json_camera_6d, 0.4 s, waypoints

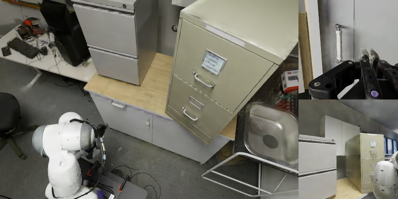R -326 200 1292, 45 -44 78, -18 81 56, 0. Camera 1103, 0 -56 -83
{"arm": {"position": [-0.326, 0.200, 1.292], "rotation": [0.875, 0.391, -0.287, -0.176, 0.808, 0.562], "gripper": 0.000}}

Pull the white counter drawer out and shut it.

{"arm": {"position": [-0.330, 0.195, 1.291], "rotation": [0.879, 0.396, -0.267, -0.180, 0.793, 0.582], "gripper": 0.000}}
